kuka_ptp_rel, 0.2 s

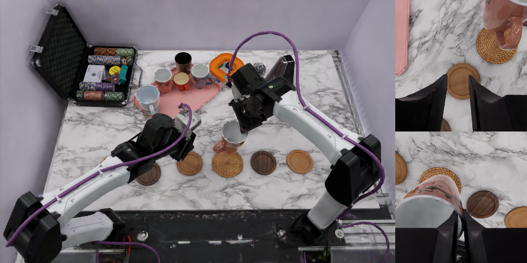R joints 34 96 88 -61 3 10, 294 -102 158, 32 17 -93, 42 -91 -2, 7. L joints -41 65 42 -10 4 4, 252 73 146, 58 -61 -55, -73 -68 -1, 30. Camera -165 47 947, 49 -1 -87, -1 -100 0

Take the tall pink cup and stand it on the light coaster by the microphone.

R: PTP_REL {A1 -4.41, A2 -3.89, A3 -3.58, A4 -0.06, A5 -2.43, A6 -10.67}
R: GRIP(0.0)
L: PTP_REL {A1 4.41, A2 3.60, A3 3.17, A4 -0.66, A5 0.39, A6 1.53}
L: GRIP(29.7)
